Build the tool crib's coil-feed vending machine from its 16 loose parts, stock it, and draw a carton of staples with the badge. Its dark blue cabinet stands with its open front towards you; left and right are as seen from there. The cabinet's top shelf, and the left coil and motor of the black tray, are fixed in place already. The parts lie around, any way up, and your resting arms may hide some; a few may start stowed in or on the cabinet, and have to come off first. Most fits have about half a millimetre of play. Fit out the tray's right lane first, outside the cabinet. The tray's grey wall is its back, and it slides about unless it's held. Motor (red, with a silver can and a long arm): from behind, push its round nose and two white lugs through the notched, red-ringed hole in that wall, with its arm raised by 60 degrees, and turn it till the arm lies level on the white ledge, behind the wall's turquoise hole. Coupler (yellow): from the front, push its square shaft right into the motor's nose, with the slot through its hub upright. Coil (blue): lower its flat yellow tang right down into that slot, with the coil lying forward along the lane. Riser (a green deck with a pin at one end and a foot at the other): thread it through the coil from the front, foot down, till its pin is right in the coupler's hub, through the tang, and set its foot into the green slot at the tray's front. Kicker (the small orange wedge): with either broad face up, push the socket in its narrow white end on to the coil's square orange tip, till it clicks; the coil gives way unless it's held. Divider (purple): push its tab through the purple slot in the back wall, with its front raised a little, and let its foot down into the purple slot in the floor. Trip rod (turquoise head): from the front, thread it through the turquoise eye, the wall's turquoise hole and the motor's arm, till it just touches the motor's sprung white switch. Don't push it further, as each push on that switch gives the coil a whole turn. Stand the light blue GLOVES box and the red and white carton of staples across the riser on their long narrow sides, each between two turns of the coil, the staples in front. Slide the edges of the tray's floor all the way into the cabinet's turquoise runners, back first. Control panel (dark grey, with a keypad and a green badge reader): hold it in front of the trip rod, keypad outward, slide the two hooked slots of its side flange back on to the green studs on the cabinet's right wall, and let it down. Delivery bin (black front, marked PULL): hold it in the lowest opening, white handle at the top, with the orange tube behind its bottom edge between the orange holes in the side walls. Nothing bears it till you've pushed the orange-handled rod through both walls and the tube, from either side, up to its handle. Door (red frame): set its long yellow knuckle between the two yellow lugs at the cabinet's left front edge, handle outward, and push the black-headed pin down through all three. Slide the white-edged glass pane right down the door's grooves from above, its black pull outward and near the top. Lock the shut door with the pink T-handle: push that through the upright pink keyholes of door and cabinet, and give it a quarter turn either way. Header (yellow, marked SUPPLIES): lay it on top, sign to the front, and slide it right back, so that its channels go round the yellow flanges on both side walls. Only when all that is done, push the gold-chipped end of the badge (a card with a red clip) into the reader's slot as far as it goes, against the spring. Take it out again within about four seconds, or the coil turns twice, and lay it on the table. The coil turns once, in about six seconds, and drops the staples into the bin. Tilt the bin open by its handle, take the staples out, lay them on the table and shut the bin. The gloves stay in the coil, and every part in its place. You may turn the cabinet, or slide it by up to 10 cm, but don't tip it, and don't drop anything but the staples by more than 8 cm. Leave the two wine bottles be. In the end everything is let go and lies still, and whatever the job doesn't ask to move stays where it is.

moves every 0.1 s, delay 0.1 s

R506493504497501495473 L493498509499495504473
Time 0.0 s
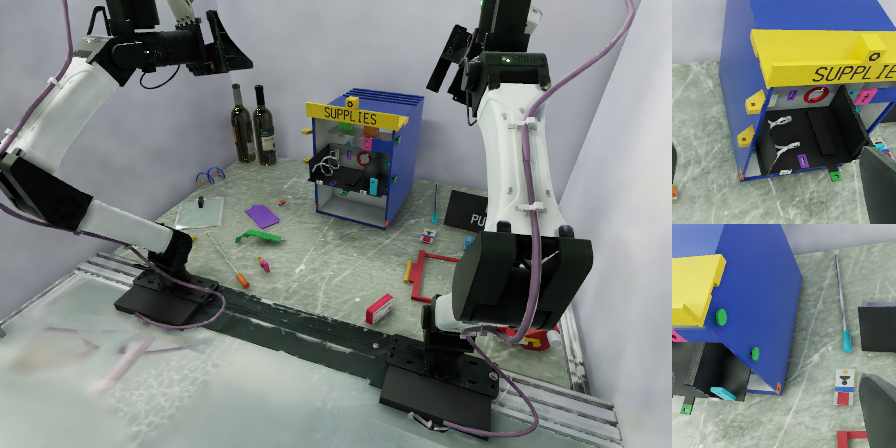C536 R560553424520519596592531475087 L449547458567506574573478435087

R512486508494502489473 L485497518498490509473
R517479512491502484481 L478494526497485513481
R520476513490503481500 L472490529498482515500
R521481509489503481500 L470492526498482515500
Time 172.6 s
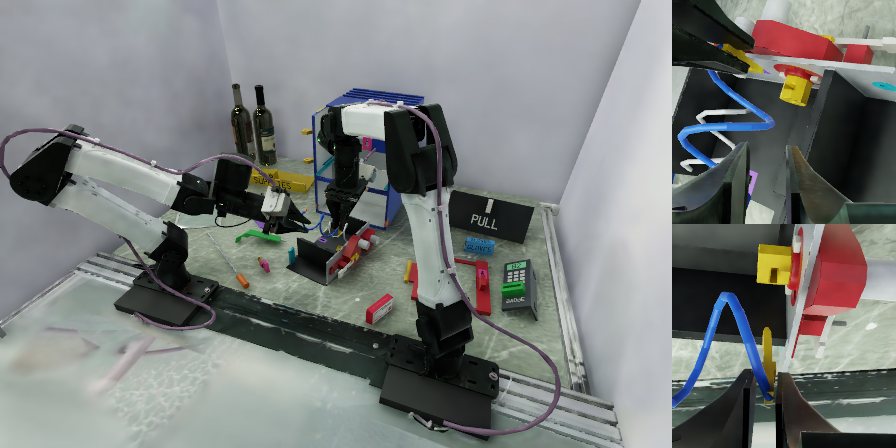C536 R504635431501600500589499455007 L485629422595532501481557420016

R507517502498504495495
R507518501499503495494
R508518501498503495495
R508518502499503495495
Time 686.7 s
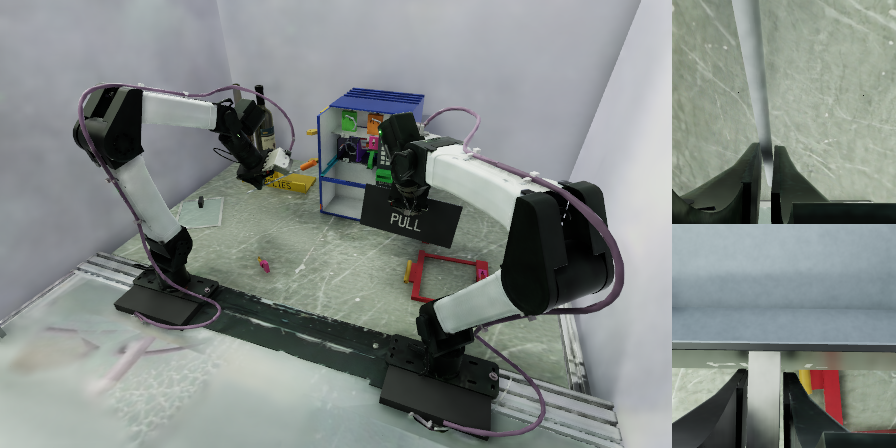C536 R540616422525563574593506464012 L451632477541587529483539409004

R484514493498510493490 L525465528504493481496
R482511497500511492490 L524464527503493480496
R472509499501510491490 L526459532503491478496
R478507500502508492490 L523462529504493481496
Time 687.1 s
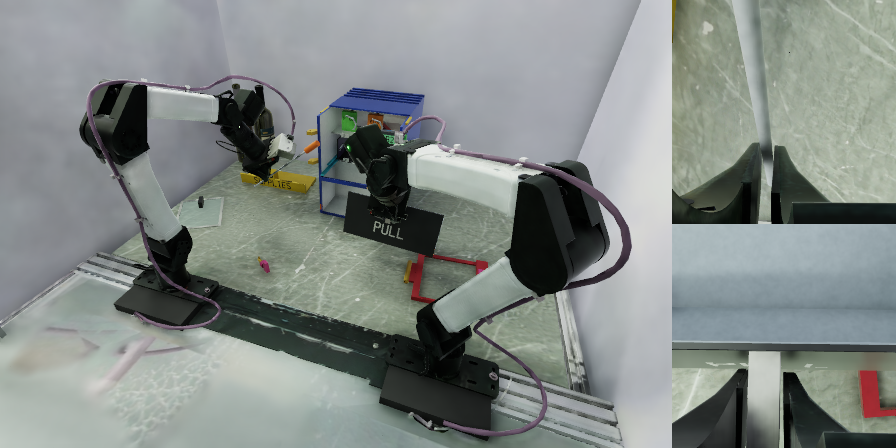C536 R529620420526563573593505463012 L455627482548582531494538408004

R482507504503509492490 L523463528503493480496
R483508508504510491490 L523464528501493480496
R474510511504508490490 L524462532500493478496
R480510509504506490490 L522464528502494481496
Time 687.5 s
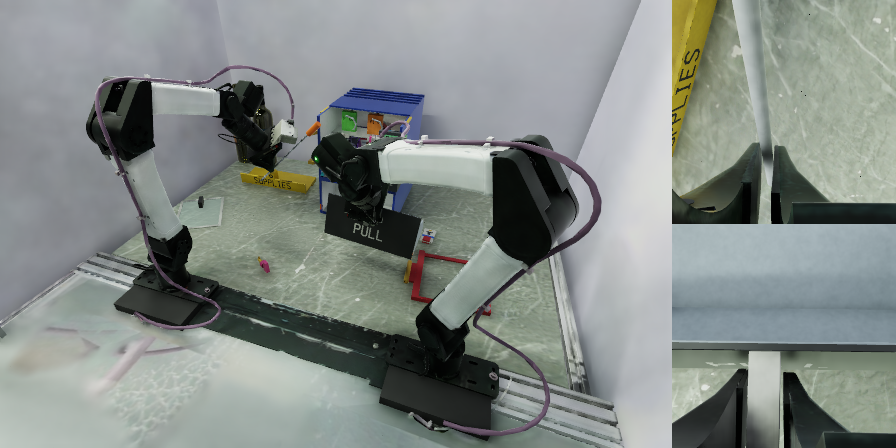C536 R518621421527562574592506461012 L458623487555577532505536407004

R484512513504506490490 L522469524500495482496
R485512519506507489490 L521475520497495482496
R478513526507506489490 L522478522494495482496
R482513521506505490490 L518479520496495484496
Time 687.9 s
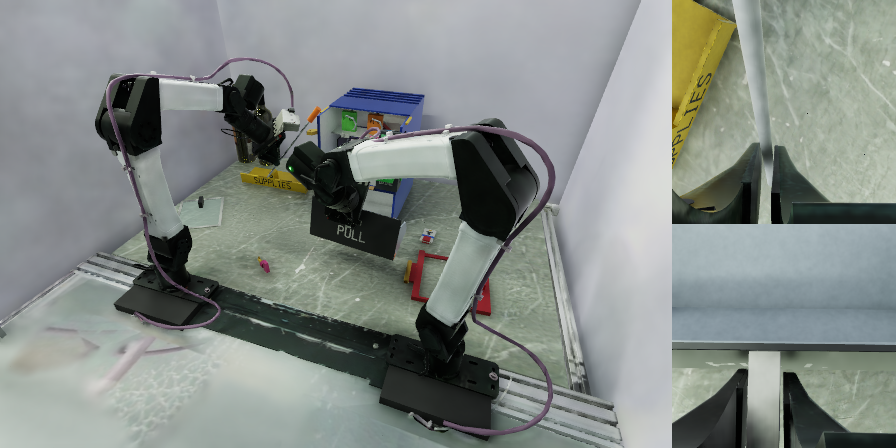C536 R509625424529561574591505459012 L462621491562573531514529405004

R487514524506504491490 L518481517495496485496
R490514530507504491490 L518483513494496486496
R488517538507504490490 L519486513492496486496
R493515531505504489490 L516486511494497488496
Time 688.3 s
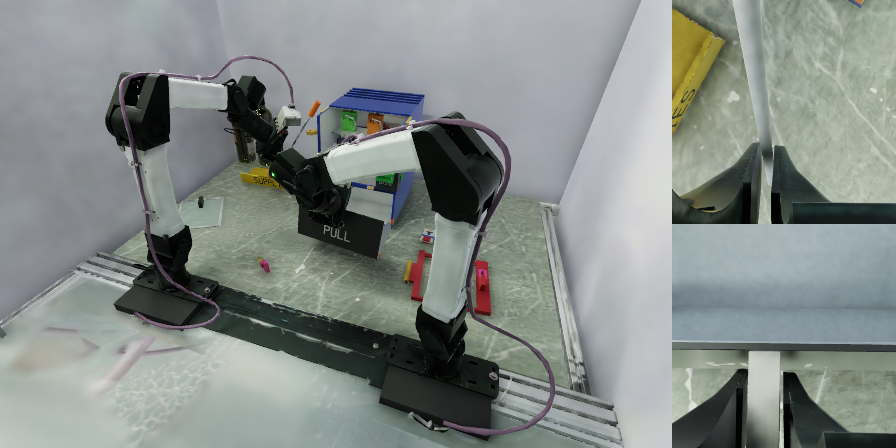C536 R501629431530558576591507459012 L464622494566571527520518404004

R502517534504504489490 L516491508490496487496
R509516538504504489490 L517494506486496487496
R512513533504504489490 L515491507489496488496
R514515530503503489490 L516496504486496488496
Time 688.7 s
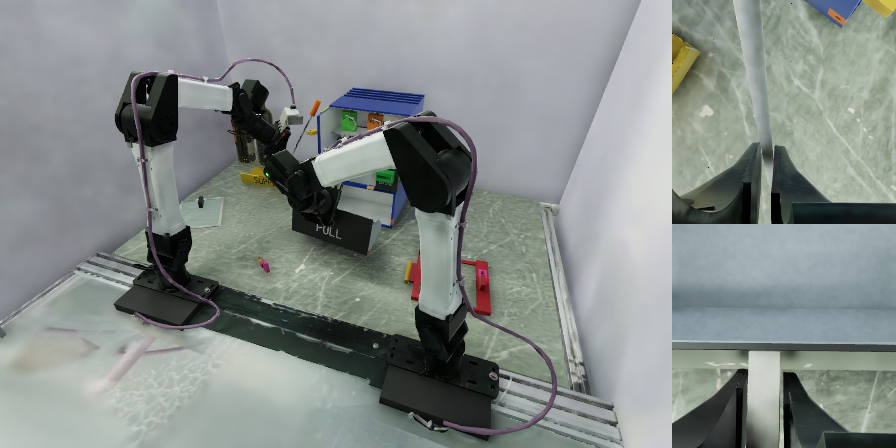C536 R497634440531556577591507458012 L467625495569570520524504403004

R515514525502502489490 L516498500483496488496
R514511519502502490490 L518501499479495487496
R515513512500503490490 L518504499477495487496
R513513505499503490490 L517504498475494487496
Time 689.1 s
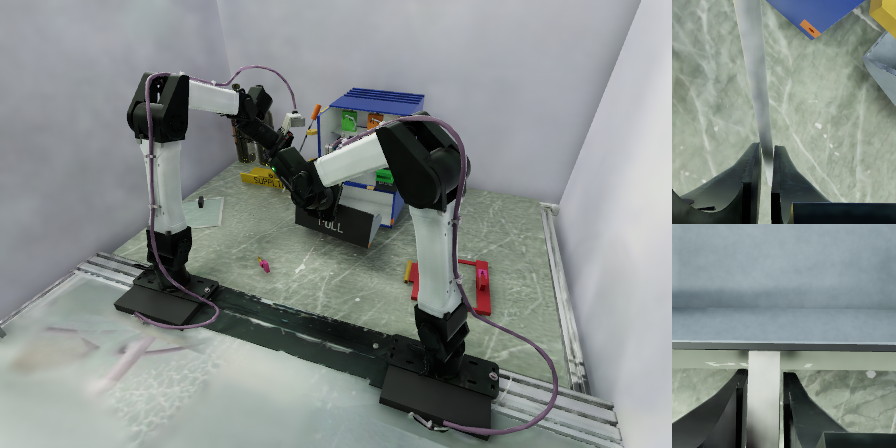C536 R498635447531553579591508458012 L469630494572568511529484405004

R511514501498502490490 L516500498477494488496
R511515500498503490490 L514493500483495489496
R512515500498503490490 L514490500485496489496
R512513499498503490490 L513489502486496490496
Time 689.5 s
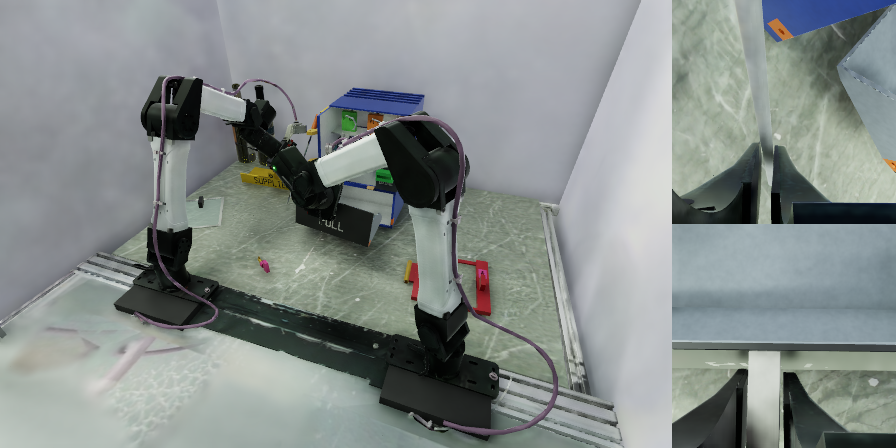C536 R498636448532553579591507459012 L472637492575566499533462414004

R510506499499502492490 L513489504486496490496
R509500499500502495490 L511490504489497491496
R506498499500502497490 L511490503489497491496
R504499499 L511489504488497491496
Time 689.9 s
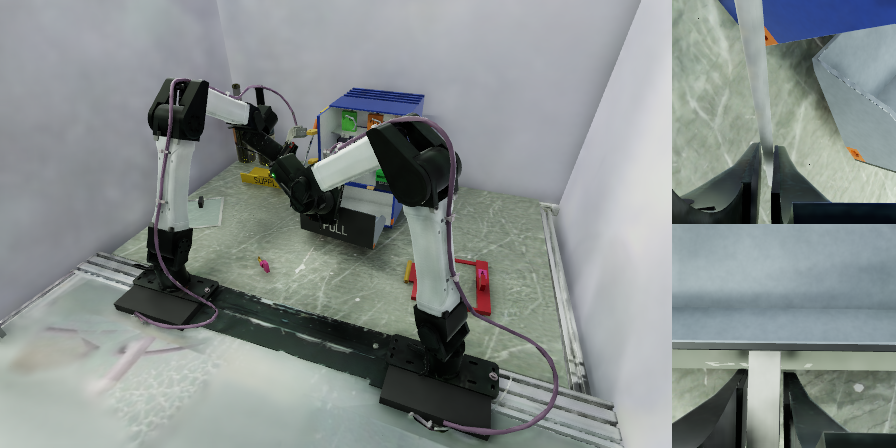C536 R500638448536552578590501457012 L473639491578563493534449421004

R502500499 L512489506487496490496
L510489507489496491496
L508487506492497492496
R498499501 L508483506497498493496
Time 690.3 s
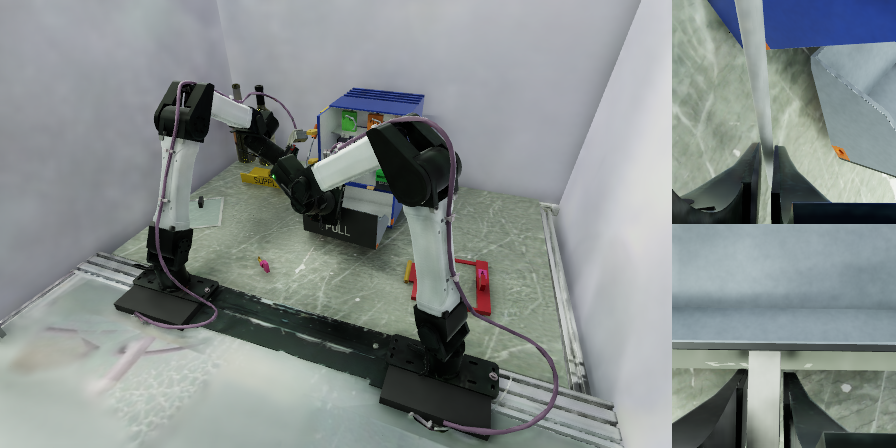C536 R501638447538551577590498457012 L475641491580559489535439429004

R498499501 L508481507499499493496
R498499501 L507482507501500493496
R498500501 L507483507501500493496
L505486506501500494496
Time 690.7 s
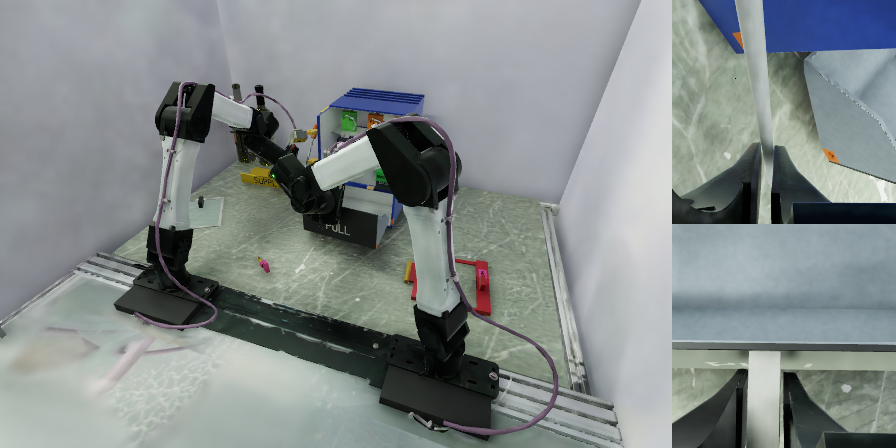C536 R501638447538551577590498457012 L475639491581557488535436431004

L503491504501500496496
L502496503
L501498502
L501499502
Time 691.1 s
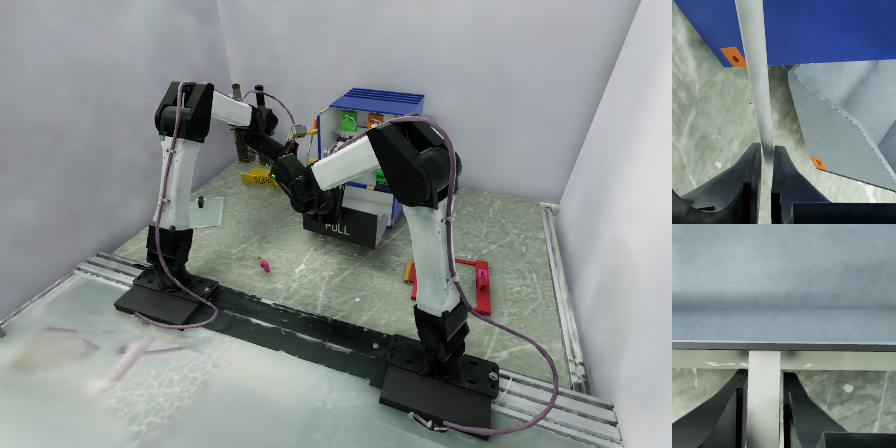C536 R501638447538551577590499456012 L476637492583554488532435432004

L501500502
L500500502
hold
hold
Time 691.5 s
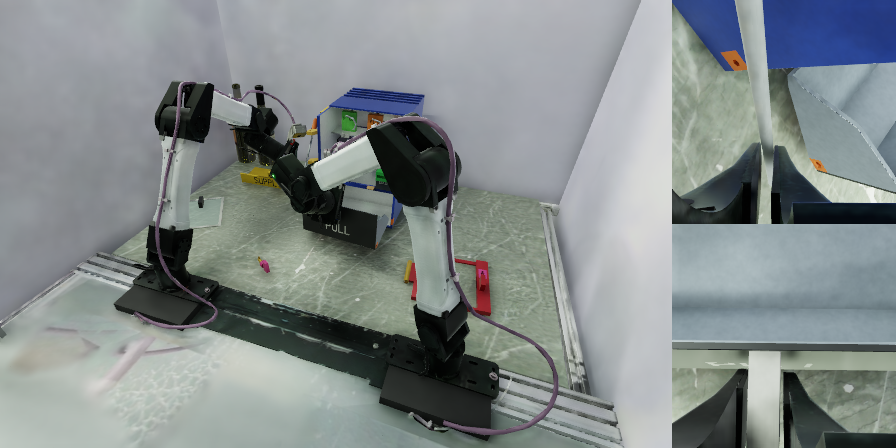C536 R501638447538551577590499456012 L477636493584553488532435431004

hold
R502499501
R505499502499499499490
R504499502
R502499501
hold
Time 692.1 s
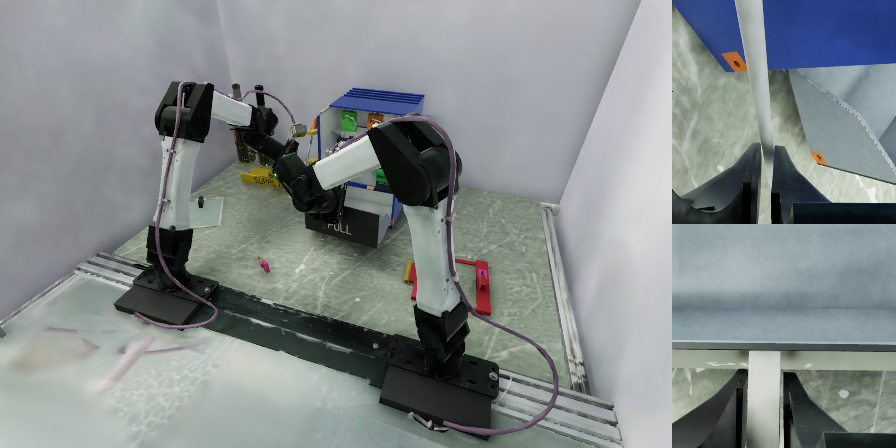C536 R503638448539551576589499455012 L477636493584553488532435431004

R498499499
R498499499
R498499498
R498500498
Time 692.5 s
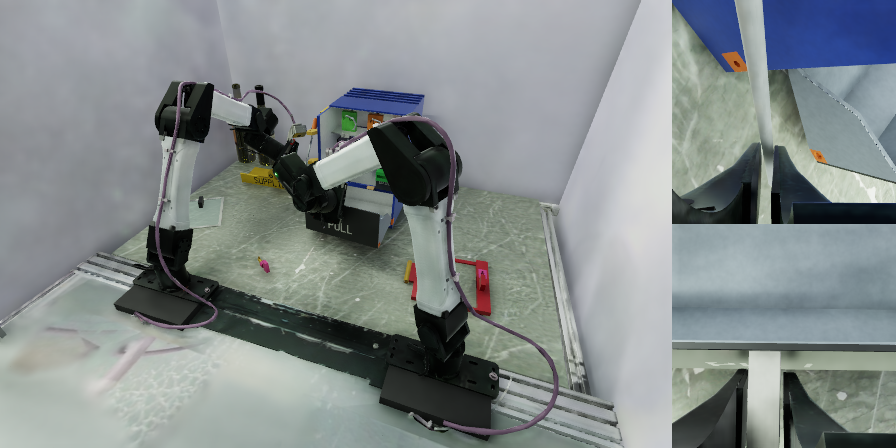C536 R503638448539551577590498456012 L477636493584553488532435431004

R499500498
R499500498
R500500498
R500500498
